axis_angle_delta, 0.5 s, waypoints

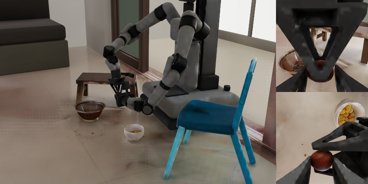R 417 -4 235, -4 24 -97, -14 96 25, 31. L 416 -2 220, 16 -99 0, -99 -16 0, 40. Camera 931 1690 885, -33 -88 -34, -94 35 0

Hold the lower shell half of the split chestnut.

right position: -0.1 0.0 -0.2; rotation: 0.49 0.19 0.85 0.2; gripper: 1.8
left position: 0.1 0.1 0.0; rotation: 0.78 0.22 0.58 0.3; gripper: 3.5
